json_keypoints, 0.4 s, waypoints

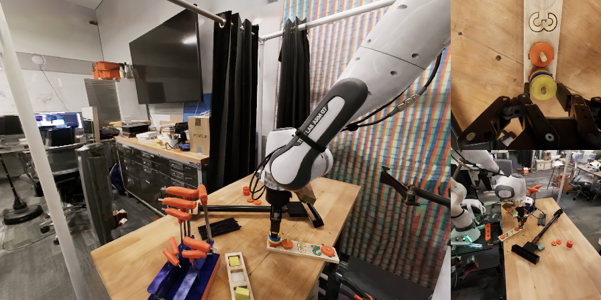R 398 -29 61, 1 -1 -100, -47 88 -1, 36. Camera 140 457 474, 68 -69 -24, -71 -70 -2
{"arm": {"points": [396.8, -27.5, 181.2, 411.1, -53.3, 61.6, 385.0, -4.2, 60.8]}}

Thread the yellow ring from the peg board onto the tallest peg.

{"arm": {"points": [398.6, -27.7, 182.7, 403.8, -37.7, 62.8, 394.4, -20.0, 62.6]}}
